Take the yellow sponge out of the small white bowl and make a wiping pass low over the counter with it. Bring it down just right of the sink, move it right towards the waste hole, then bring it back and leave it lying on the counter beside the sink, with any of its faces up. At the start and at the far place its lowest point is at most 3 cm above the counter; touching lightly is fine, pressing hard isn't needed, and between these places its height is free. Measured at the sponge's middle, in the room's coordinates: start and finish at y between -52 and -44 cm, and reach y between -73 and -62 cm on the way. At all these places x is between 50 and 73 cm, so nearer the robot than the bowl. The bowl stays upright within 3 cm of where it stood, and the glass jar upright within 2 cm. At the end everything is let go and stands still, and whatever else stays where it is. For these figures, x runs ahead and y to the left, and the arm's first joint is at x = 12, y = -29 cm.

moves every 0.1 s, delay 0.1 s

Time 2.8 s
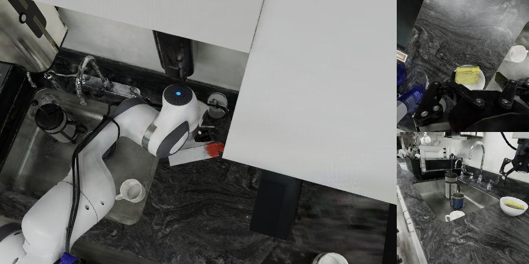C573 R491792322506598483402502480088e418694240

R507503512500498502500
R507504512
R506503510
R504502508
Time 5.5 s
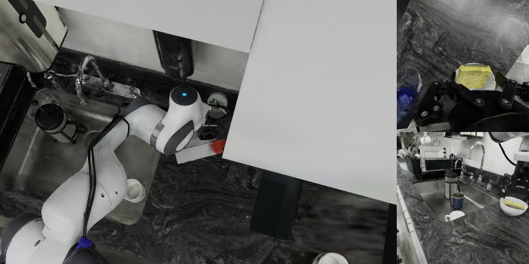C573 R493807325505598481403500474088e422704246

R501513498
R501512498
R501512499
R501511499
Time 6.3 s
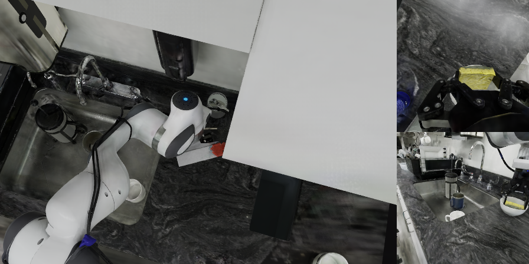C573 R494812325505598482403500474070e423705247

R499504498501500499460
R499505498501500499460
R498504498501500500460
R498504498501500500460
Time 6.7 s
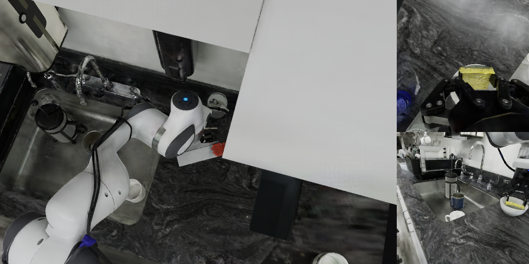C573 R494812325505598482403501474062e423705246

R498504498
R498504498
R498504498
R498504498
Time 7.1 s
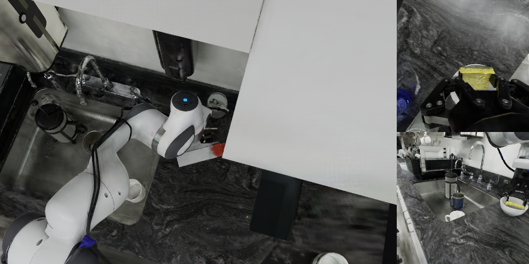C573 R494812325506598483403501474062e423704246

R498504498
R498504498
R498504498
R498504498
R498504498
R498504498
R498504498
R498504498
R499494498
R499484499
R497468493
R495453487
R489453472502497502490
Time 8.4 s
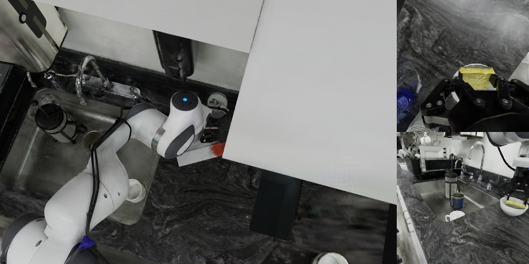C573 R494809326506599484403501474062e422703245

R484459459503494503490
R483470454503493503490
R482483453506488505490
R482492454509484507490
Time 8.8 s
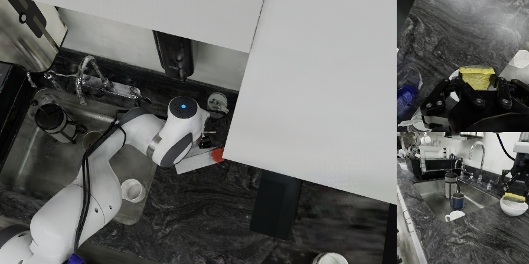C573 R491800318503599487405499469062e420693238

R481499457512481509490
R481501461514480511490
R482503465515479511490
R483503470515479511490
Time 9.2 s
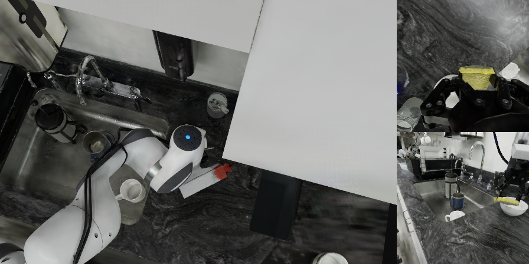C573 R488801307495600498412495452062e419684228

R484506474515479510490
R486508477515479510490
R487512480515479510490
R489515482515479510490
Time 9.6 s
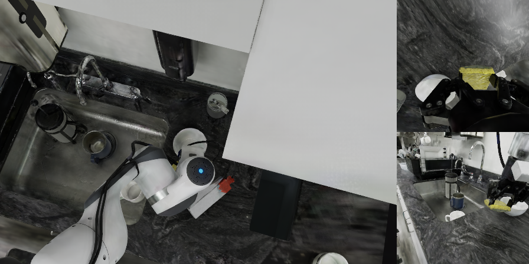C573 R484806300482598510425493434062e422681221

R490520485515479509490
R491522487514480509490
R493519492511484507490
R495518495508488506490
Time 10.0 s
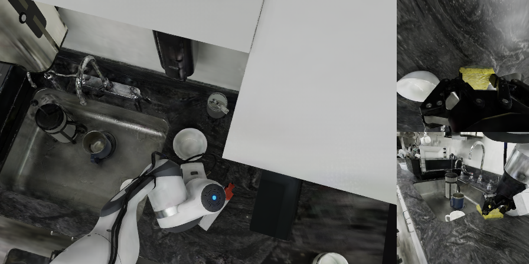C573 R482812294471594519440498420062e426682219

R495515498506491505490
R495512500505493505490
R496509500504494504490
R497505501503495504490
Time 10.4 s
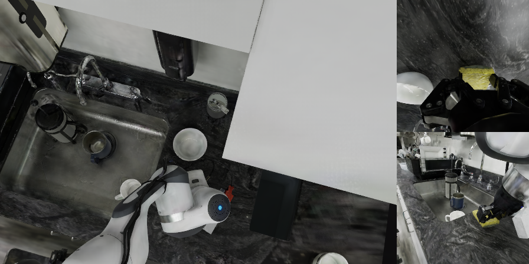C573 R481818292466592522447501415062e429684220

R498504502502497503490
R498503502501498503490
R498504502501498502490
R499504503
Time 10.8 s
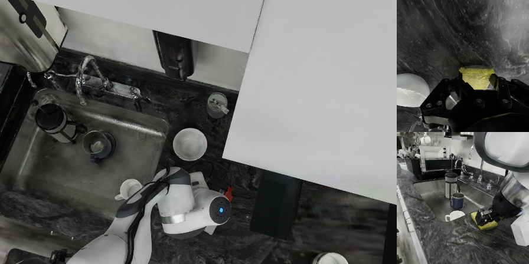C573 R480821291464591522449501414062e431685220

R500503503
R501503503
R501501503
R502499504
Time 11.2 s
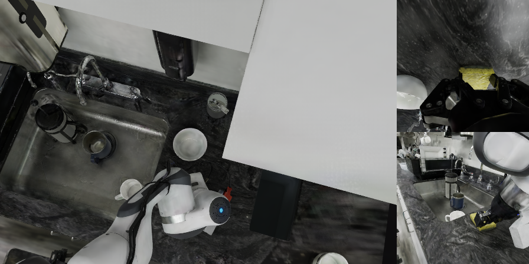C573 R479822291464591521450500414062e431686221

R502498504
R502498504
R502498504
R502498504
R502499504
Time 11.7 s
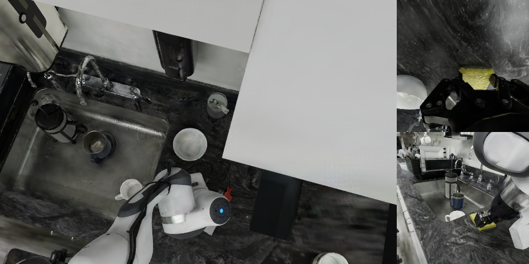C573 R479822291463590522450501413062e431686221

R501499503
hold
hold
hold
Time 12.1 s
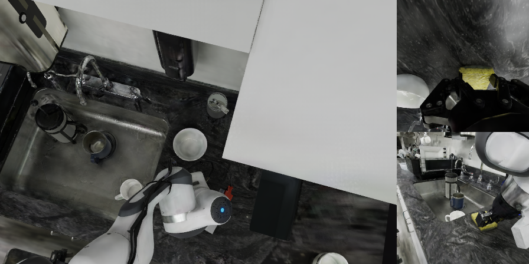C573 R480822292464590522450501413062e432686221

hold
hold
R511500497
R523500495
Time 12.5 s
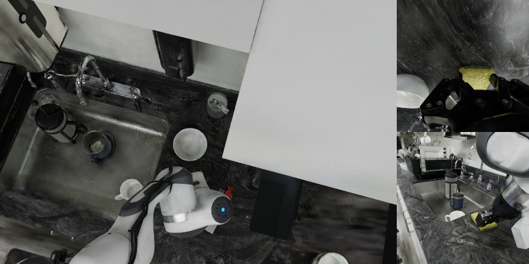C573 R480822292463590522450501413062e432687221

R536500492
R546501489
R550503488
R552504487
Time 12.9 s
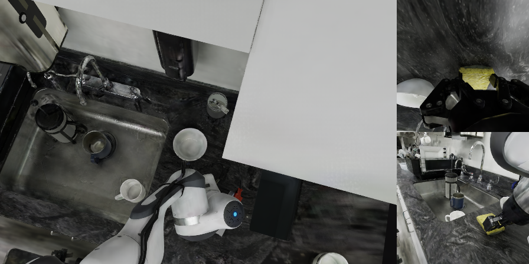C573 R489821291462589525449502414062e436689221

R552505487497498499490
R552505487497498499490
R538505490496498499490
R538505490496498499490
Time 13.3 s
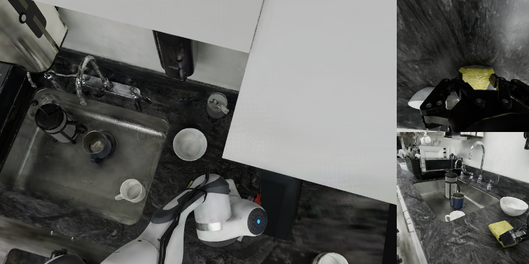C573 R503821288462589526448503415062e443695221

R540504490496497499490
R547504489496497498490
R538504490496498498490
R540504489496498498490
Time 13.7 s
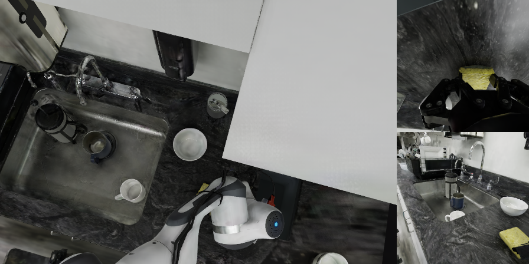C573 R513821286462589526448503414062e448700221

R542504489496498498490
R534503491496498498490
R526502492496498498490
R517502493495498499490
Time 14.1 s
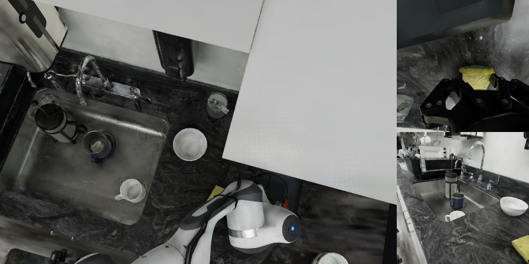C573 R523821284462588527448503415062e453706221

R498501497495498498490
R481500501495498498490
R466500503495498498490
R454499504495499498490
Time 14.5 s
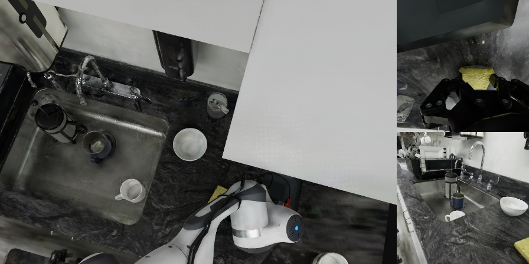C573 R523822285460588526449503414062e453708221

R449497504496500497490
R447495502496501496490
R445494501497502496490
R445494500497502497490
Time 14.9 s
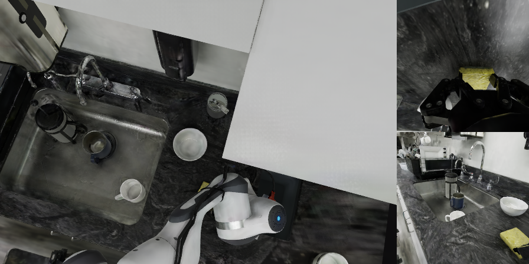C573 R510823288460588524452501412062e448702223

R444494501498503497490
R447494500498503497490
R452494500498503497490
R462494498498503497490
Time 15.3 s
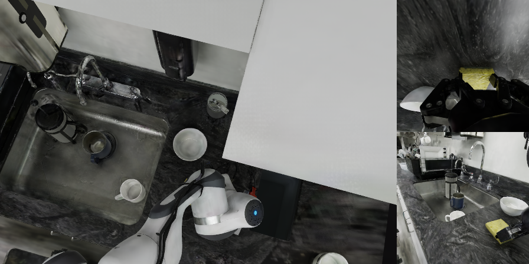C573 R496823291459589523452501412062e442695222

R469495497498503497490
R474496497498504497490
R478497497498504497490
R481497497498503497490
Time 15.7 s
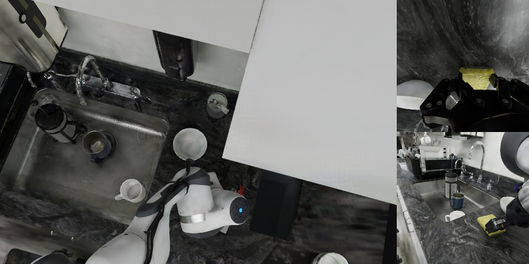C573 R487822292459589522452500412062e437691222

R483497497499503497490
R486496497499503497490
R487497497499503496490
R488497498499503496490
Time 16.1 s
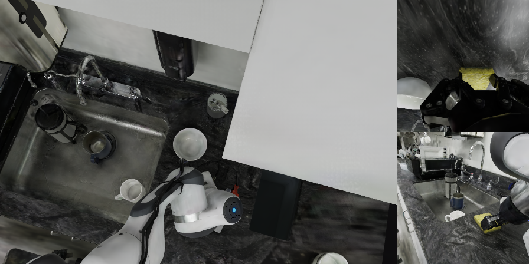C573 R483823292459588523452500412062e436689222

R487498498498503497490
R488498498498503497490
R491498497498503497490
R493498497499503497490
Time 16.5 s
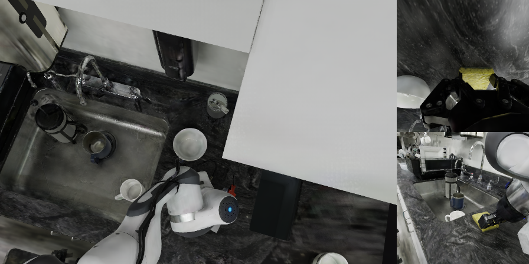C573 R481823293460589523452500412062e435689221

R494498497499502497490
R495498496499502497490
R495497497498502497490
R496498497
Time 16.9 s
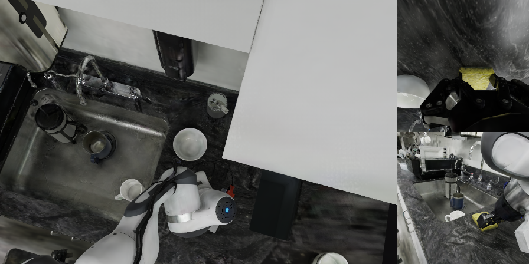C573 R480823292461589523451501413062e434688221

R498498498
R501499498
R504500498
R504500498
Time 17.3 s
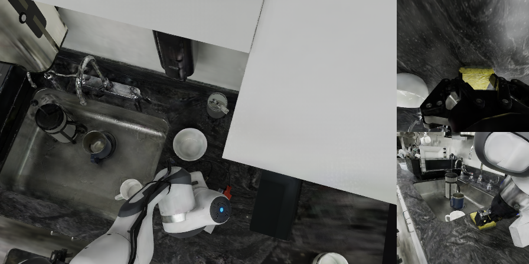C573 R479822292463590523450501414062e432686221

R504501498
R502501500
hold
hold
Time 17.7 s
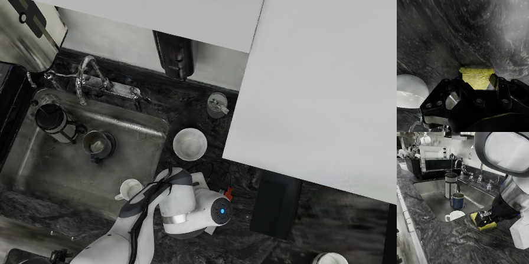C573 R479822292463590523449501414062e432686220

hold
R502501500500499500526
R502501500500499500526
R502501500500499500526
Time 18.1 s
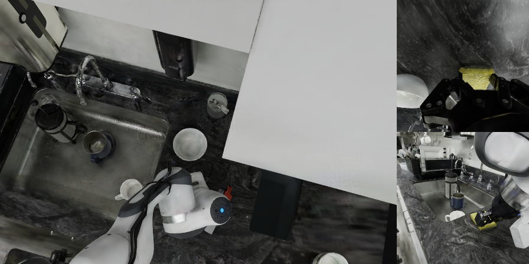C573 R479822292463590522450501414065e432686221

R501501500500499501519
R501501500500500501510
hold
hold
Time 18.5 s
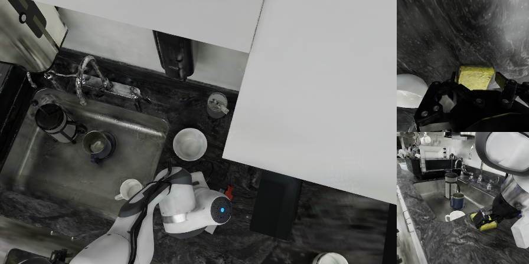C573 R480822292463590522450501414087e432686221

hold
hold
hold
hold
hold
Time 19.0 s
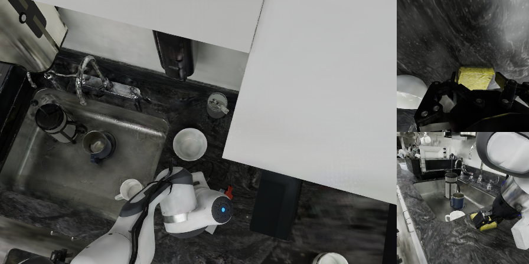C573 R480822292463590522450500413087e432687221

R501490499
R503482498
R506466496
R508452494
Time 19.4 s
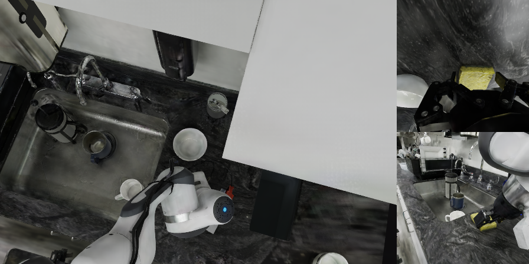C573 R480821292462590522450500413087e432686220

R508447493
R506447492
R502460493
R499472494
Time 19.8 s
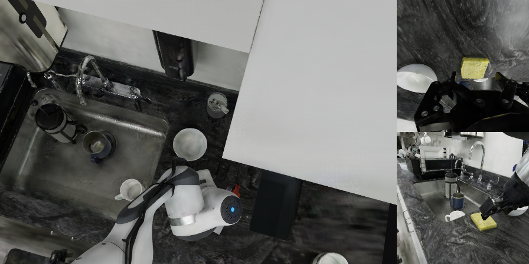C573 R484807291462590523450501413087e430683217

R497485495
R496493496
R496496497
R496497497
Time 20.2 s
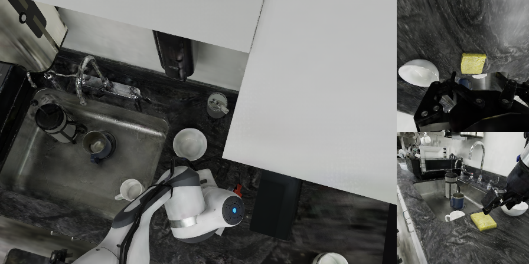C573 R484803290462590523450501413087e428681215

R497497497
R497497498
R497497498
R497498499
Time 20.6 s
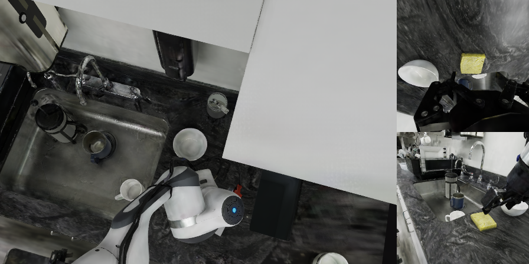C573 R484802290462590522450500414087e428680214

R497499499
hold
hold
hold
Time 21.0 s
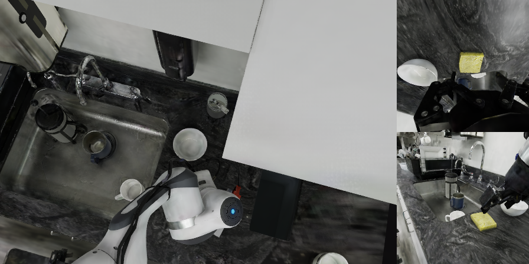C573 R484802289462590522450500414087e427680213

R501501502
R501501502
R501501502
R502501502
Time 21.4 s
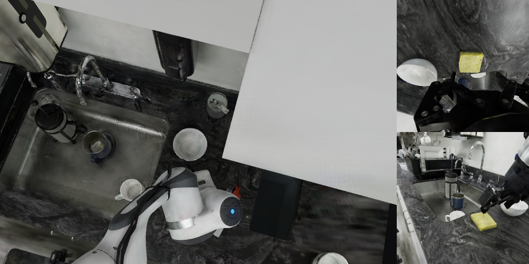C573 R483802289462590522450500414087e427680213

R502501501
R502501501
R502501501
R502501501
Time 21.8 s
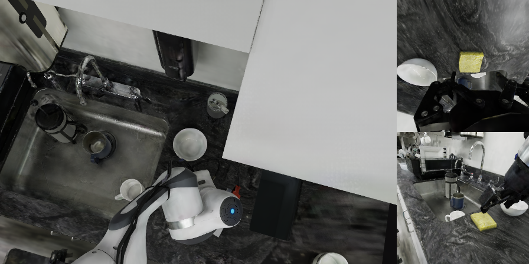C573 R483802289462590522450500413087e427680213

R502501501
R502501501
hold
hold
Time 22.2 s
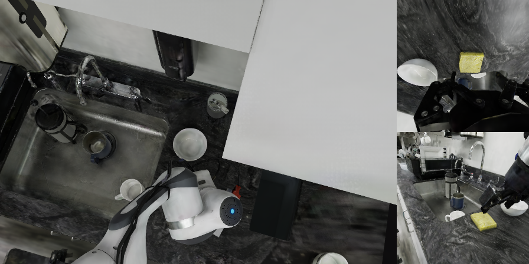C573 R483802289462590522450500414087e427680213

hold
hold
hold
hold
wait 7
done
